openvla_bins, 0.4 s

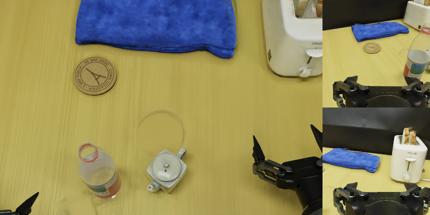R 215 41 851, -16 -67 73, 98 -18 5, 103. L -253 122 820, 41 -41 82, 88 43 -22, 103. Camera 932, 0 -40 -92

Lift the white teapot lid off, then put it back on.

87 122 131 99 130 109 212 140 111 134 129 143 166 255
